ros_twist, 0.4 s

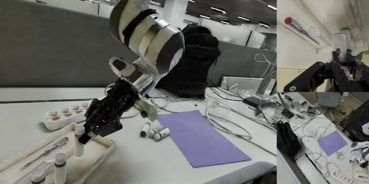R 412 253 102, -10 70 -71, -99 -13 1, 22. Camera 75 327 366, 80 -49 -36, -45 -87 18

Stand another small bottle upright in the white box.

twist: {linear: {x: 0.000, y: 0.000, z: 0.000}, angular: {x: 0.01, y: 0.00, z: 0.00}}
gripper: {position: 0.000}
